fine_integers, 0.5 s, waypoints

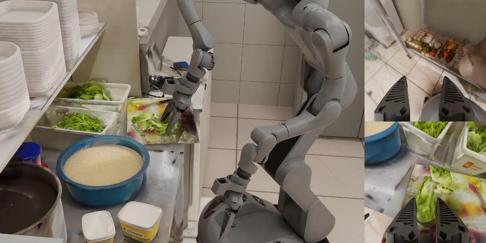R 464 -167 53, 40 -19 -89, -15 -98 14, 68. L 436 241 -191, 48 2 -88, 2 -100 -1, 119. Base. Camera 1092 1434 1101, -34 -78 -52, -92 40 0
46362,-16746,5314,28991,-1734,6365,6819,43558,24142,-19107,-30240,-297,-7740,11911,0,0,0

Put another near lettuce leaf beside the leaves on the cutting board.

46631,-16870,7887,28985,-1737,6451,6952,43556,24143,-19114,-30240,-297,-7737,11908,-28,-8,-5
